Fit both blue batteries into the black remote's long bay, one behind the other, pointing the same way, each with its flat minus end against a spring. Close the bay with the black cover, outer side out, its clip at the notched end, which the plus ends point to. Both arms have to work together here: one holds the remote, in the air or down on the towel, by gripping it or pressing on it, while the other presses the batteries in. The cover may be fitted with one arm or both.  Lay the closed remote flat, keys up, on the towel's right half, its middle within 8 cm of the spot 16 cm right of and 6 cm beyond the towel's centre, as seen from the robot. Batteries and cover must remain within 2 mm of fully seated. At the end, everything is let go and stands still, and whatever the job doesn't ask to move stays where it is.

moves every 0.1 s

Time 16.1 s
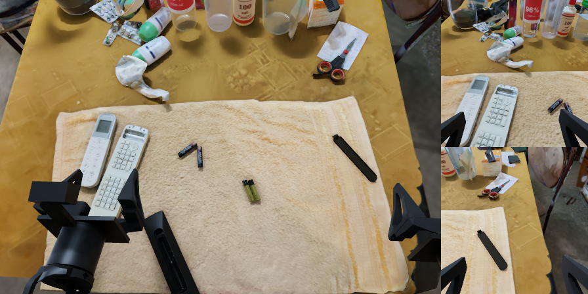C569 R570612276503538593600502496089e557599118 L449611283505536593600496496089e449599123

R490500505497490499472 L502501495498509501460
R489501505496487498472 L499502494497511502460
R484498511493478496483 L496503491496515504460
R494498509495486496500 L493502492496511505473
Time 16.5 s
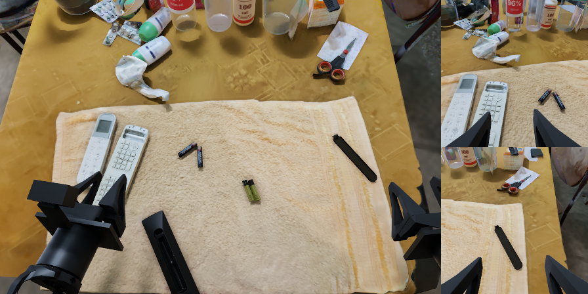C569 R563613278487544589599502514060e567600122 L451612281519540590598497480036e439599124

R485498512493478496476e556503531 L497503490496515504460
R491498509496485496475 L496502492497512503468
R483499511494478496485e555499536 L496504490496515504484
R492499508496486496500 L495504492497511504500
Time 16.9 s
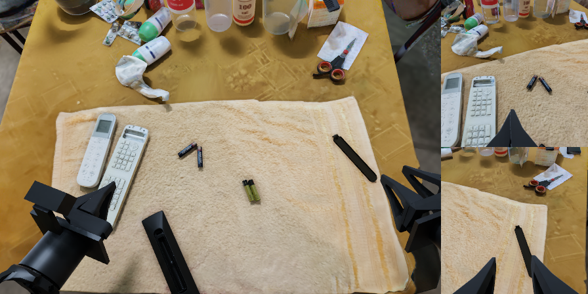C569 R556612281468550580593501536034e582601131 L452612277535544583592498462000e424596124

R486500511494479494489e555494541 L497505490497515504500
R493499509496485495488 L495505492497512503500
R484500511494477495493e553489547 L496507489496516504500
R495499509496485495500 L494506493497512504500
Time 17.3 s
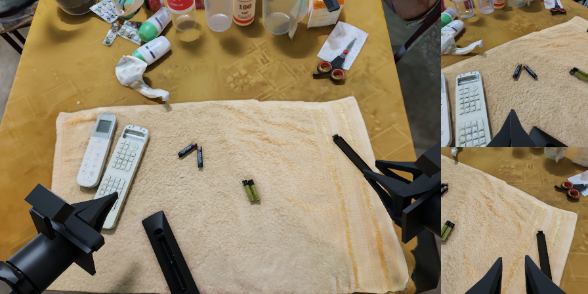C569 R549613284453557567582502557022e597599142 L453614273549549572583498445000e411592127

R491498513496480492500e547485550 L496507490497516504500
R494498508498486494500 L495506493498512504500
R485502508495479493500e540482551 L496508490497517505500
R484500514495473490500 L497509489497520505500
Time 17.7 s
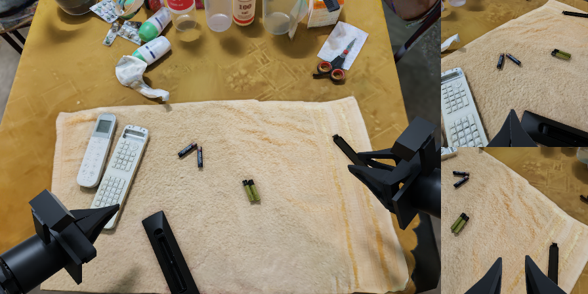C569 R543613286443563552568501574022e610595156 L454617269562553558570498428000e398587131

R490501512496479492500e535478557 L497509491498518505500
R486497517496474490500e533473571 L493509492498519506500
R482498518497468487500e527469582 L497512488498524506500
R476500518497462485500e519466593 L498516484497528508500
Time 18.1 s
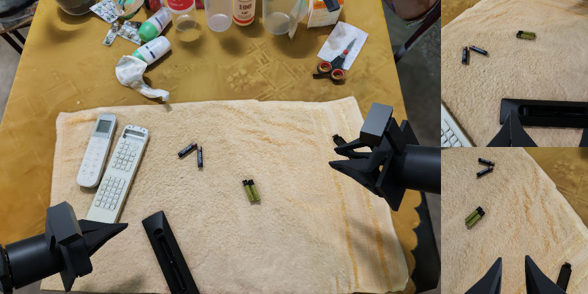C569 R536614288437570533547501588022e618589174 L456621262574558534544497410000e383580140

R469501518497456482500e509463603 L492517488499527510500
R466502519498450480500e498460612 L493516490500527509500
R466503520499448478500e490460612 L494517490500527509500
R472503518500452479500e488462603 L493509497501516506500
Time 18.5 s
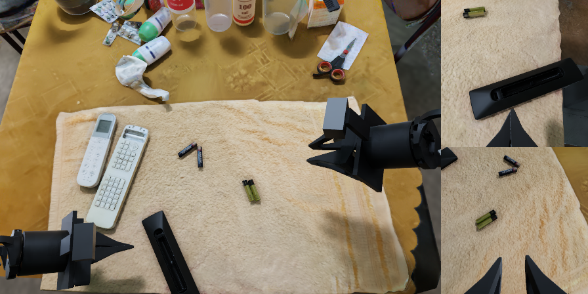C569 R527615290435575516523500597022e619585190 L456629255575566505509498400000e373574154

R471504519501449477500e479462604 L493508498501516506500
R477503518501454478500e479465592 L494506499501511504500
R471503519503449477500e468463596 L495504501501505503500
R466504519505444475500e458461599 L494497507
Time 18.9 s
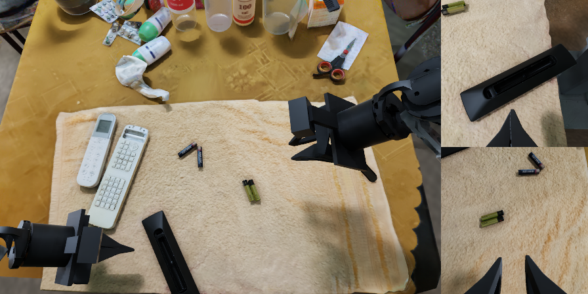C569 R522617291440580500499499600022e617581203 L455630254573569497497499400000e371573159

R462505519508440474500e450460599 L496500502
R459506520511437473500e443457598 L496500501
R456507520514434473500e439456594 L496500501
R454507520517432474500e435455589 L498500500
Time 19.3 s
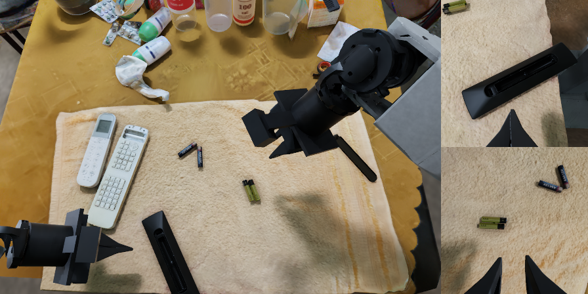C569 R511620293456588483458496590022e608575222 L455630255572569497497499400000e371573159

R453508520519431475500e433454582 L498500501
R452508520521431477500e432455575
R452509519523432480500e436457565
R451508517524435483500e440461555
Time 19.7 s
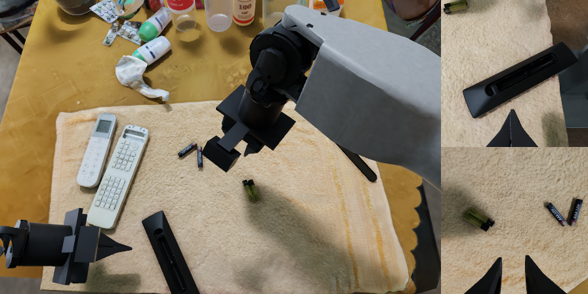C569 R499624295481596481417495555022e595567239 L455630255572569498497499400000e371573159

R453508515523440487500e446467544
R454507512521447491500e454475532
R462509508514464496500e465487518
R476511506507481499500
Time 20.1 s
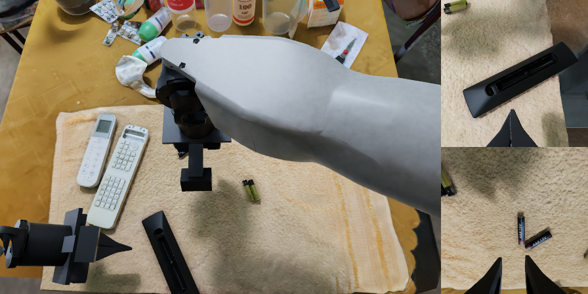C569 R482627298498600498400498496022e580559250 L455630255572569498497499400000e371573159

R493516505503493499500
R504519505501498497500
R502514502
R500511501
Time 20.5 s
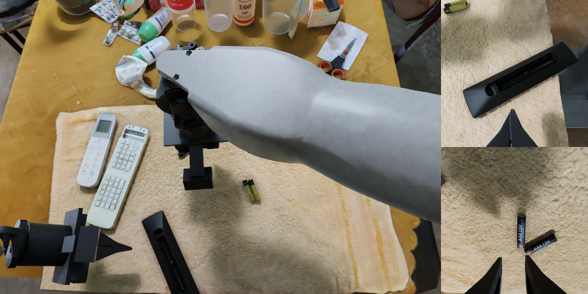C569 R483633301501600500400501494022e577560250 L455630255572569498497499400000e371573159

R498505499
R499503499
R502502501
R504501501
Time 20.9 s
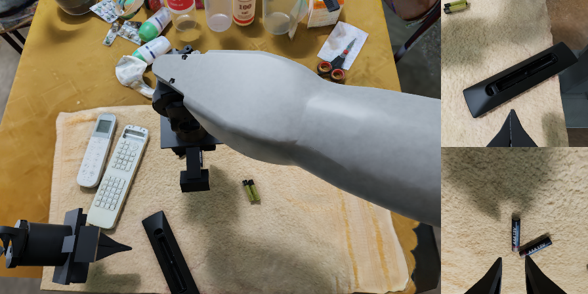C569 R482634300500600500400500493022e576560250 L455630255572569498497499400000e371573159

R503501501
R503501501
R503502500
R502501500
hold
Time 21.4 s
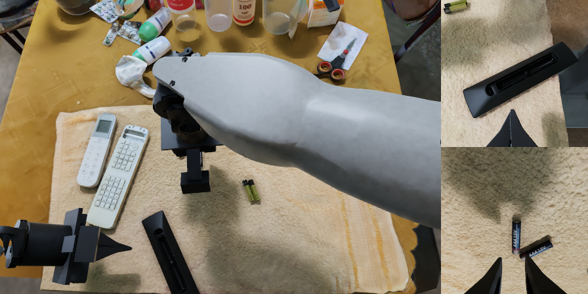C569 R482635300500600500400500493022e576561250 L455630255572569498497499400000e371573159

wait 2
R500510501
R500520502
R499523502500501500494
R497520498500500500494
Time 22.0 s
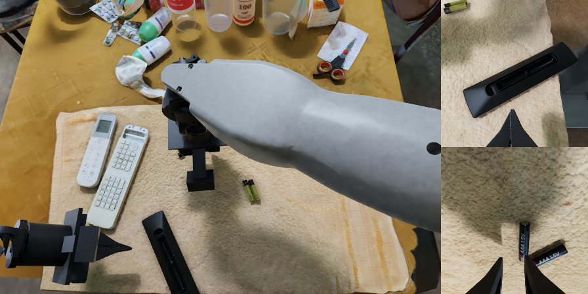C569 R483641302501600501400501494018e575562249 L455630255572569498497499400000e371573159

R495513499
R495507501
R495505503
R497506504
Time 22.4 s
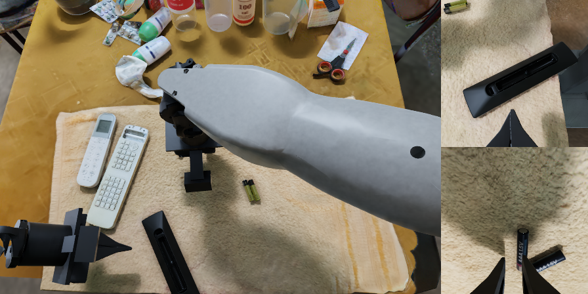C569 R482643302500600501400500493016e573563248 L455630255572569498497499400000e371573159

R498506502
R500506500
R501505499
R502505498
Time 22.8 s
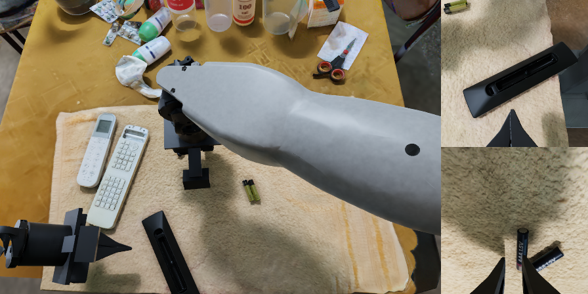C569 R481643303499600501400500492016e572563249 L455630255572569498497499400000e371573159

R502505498
R502505498
R501505498
R502505498
R502501498
R502497498
R500496497499500500507
R498495496499500500507
R499494496500500500505
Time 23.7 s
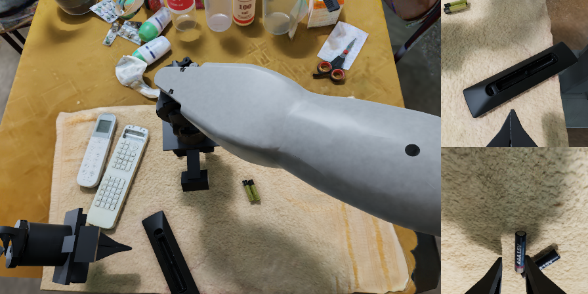C569 R480642302500600500400500492021e572563249 L455630255572569498497499400000e371573159

R499494496
R500495498
R501497501
R502498502
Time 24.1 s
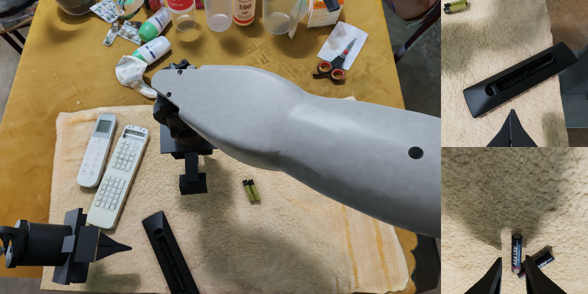C569 R480641301500600500400500492022e572563249 L455630255572569498497499400000e371573159

R501498501
R501498501
R501498502
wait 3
R499502500
R498504500
R497505500
R497506500
R499506500
R499506499
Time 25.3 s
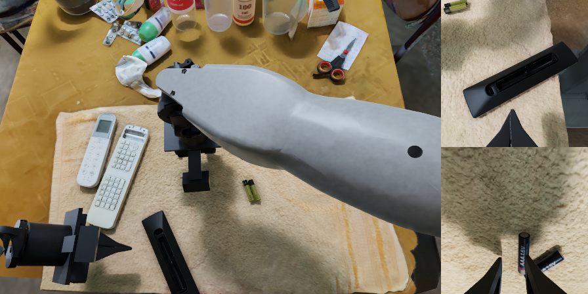C569 R481643302500600501400500493022e572563249 L455630255572569498497499400000e371573159

R502505499
R505504500
R507504500
R507503500
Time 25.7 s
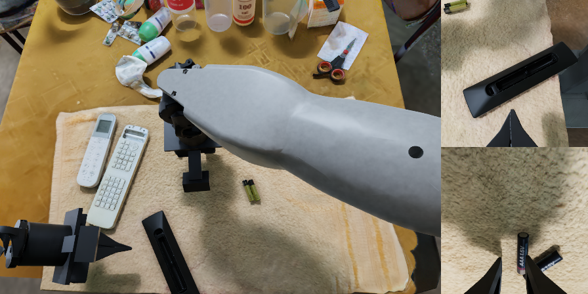C569 R481643302499600501400499493022e573563249 L455630255572569498497499400000e371573159

R506504503
R503504505
R501504507
R499503509
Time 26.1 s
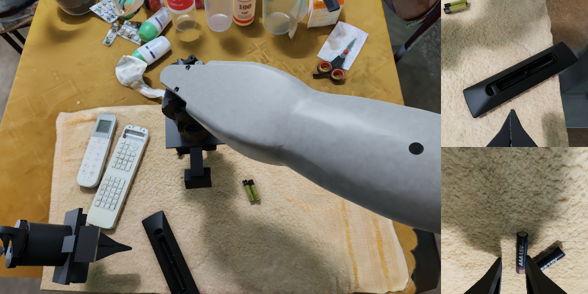C569 R481643304498600500400498493022e572563249 L455630255572569498497499400000e371573159

R499503505
R499502502
hold
R497500499
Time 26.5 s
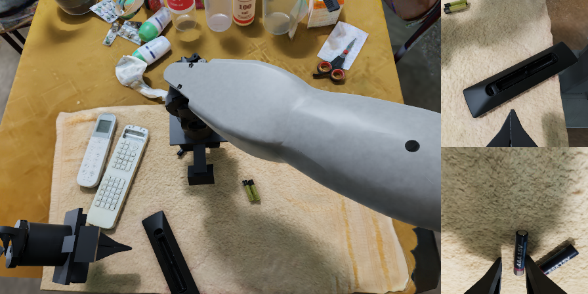C569 R483644305499600500400499494022e572563249 L455630255572569498497499400000e371573159

R497499499
R497499499
R498500499
R498500499
hold
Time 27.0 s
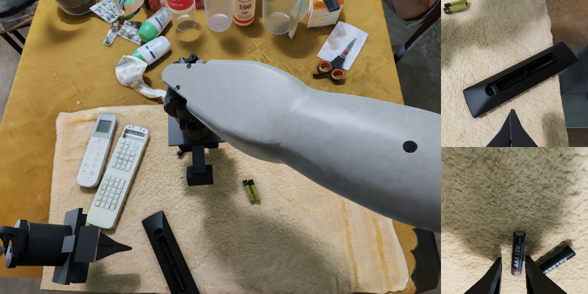C569 R482644305499600500400499493022e571563249 L455630255572569498497499400000e371573159

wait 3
R500500502 L500500500500500500507
R499500503
R499500503500501500495
R499500502500501500495
R500500500500500500495
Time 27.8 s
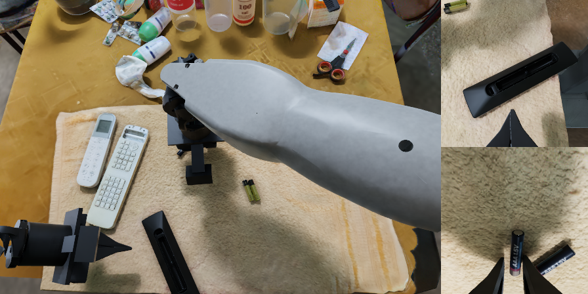C569 R482645305500600500400500493017e571563249 L455630255572569498497499400000e371573159

R500500500500500500495
R500500501500500500495
R500500501500500500495
hold
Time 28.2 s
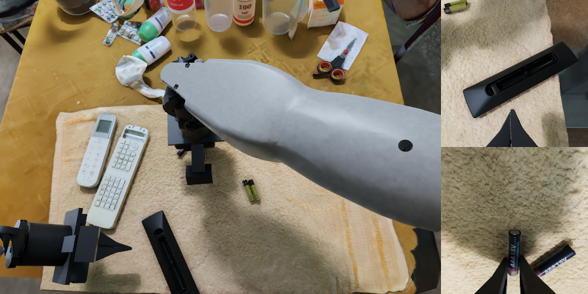C569 R482645305500600500400500493011e571563249 L455630255572569498497499400000e371573159

hold
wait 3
R500500500500500500495
R500500500500500500495
R500500500500500500495
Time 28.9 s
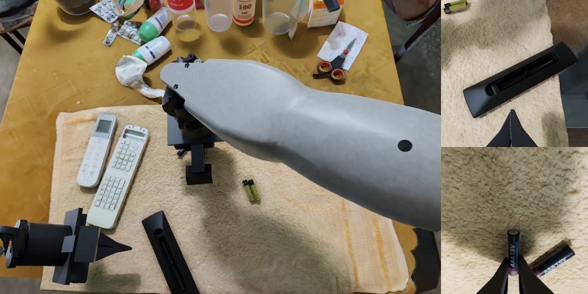C569 R482645305500600500400500493010e571563249 L454630255572569498497499400000e371573159

R501500500500500500507
hold
R503487495501498501500
R505474490503496501500
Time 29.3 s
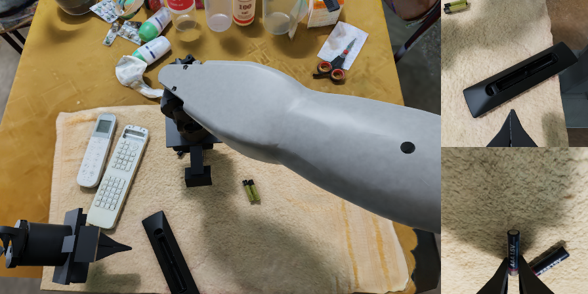C569 R481644304500600500400500492010e571563249 L454630255572569498497499400000e371573159

R504471478509488503500
R507475474515483505500
R508482461518479506500 L501500501499500500500
R509486452518478506500e549509479 L501501502498499499500
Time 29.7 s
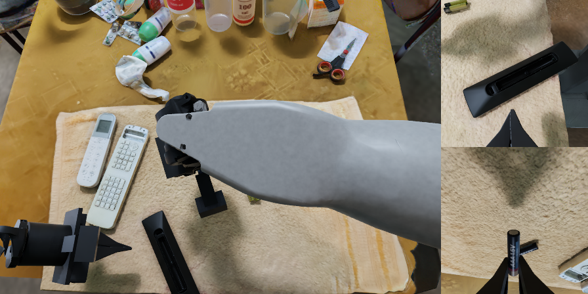C569 R481631293491597523406499465010e587560247 L454630255572569498498499400000e371573160

R511488444512483505500e543515474 L504504509494496499500
R512489438506489503500 L508507514489494499500
R513489437502495502500 L514508522486491497500
R512487438e521519474 L516507528484489496500
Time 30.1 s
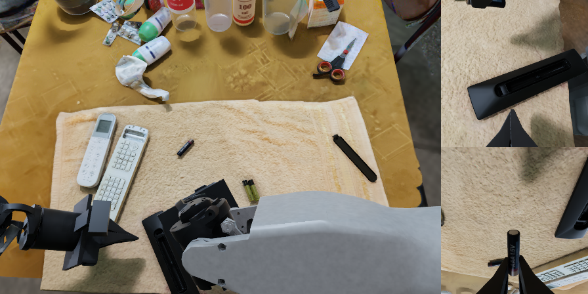C569 R483627269483594529413500451010e598566238 L457634260573568493507482402000e375578165

R501490447e507525474 L515509527486490497500
R492498449 L514509523488492498500
R480510457 L509509514493496498500
R468511470 L506511508496498498500
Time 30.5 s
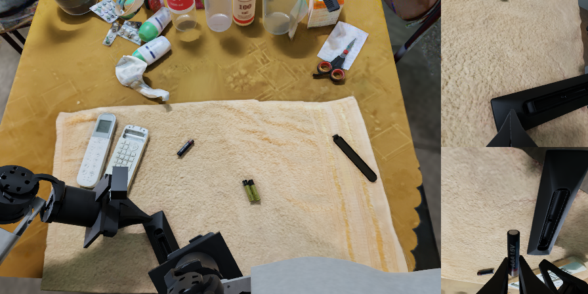C569 R482627253484594529412500452010e598573231 L460638267575566491516469406000e382584172

R470515482e471526486 L503510503
R478518489e478525482 L503511500
R490515490 L503509499
R499511491 L503508499
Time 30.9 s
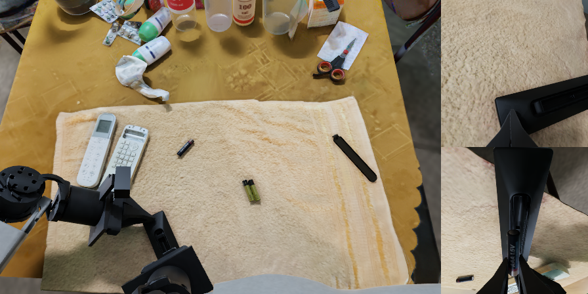C569 R472632249483594530412499452010e589581227 L461641268576565490516467407000e384585173

R501502499 L502509499
R500498503e500505494 L502511499
R501499502e500505494 L502509499
L502508498
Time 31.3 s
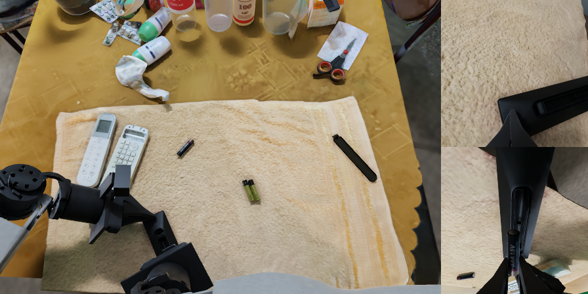C569 R471631250482594530412499452010e589582226 L461641269577563490515468406000e385586173

R501503496 L501508498
L501509498
L502508498
L501508498
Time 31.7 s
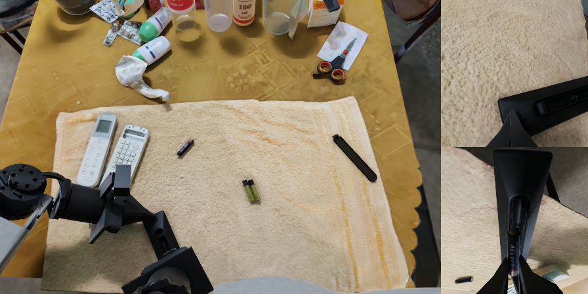C569 R472632249483594529412499452010e589582226 L461641269577563490515468406000e385586173

L501508498
L501508498
R500505498501502499500 L501510498
R501510496501503499500 L501512498
R499512495 L501511498
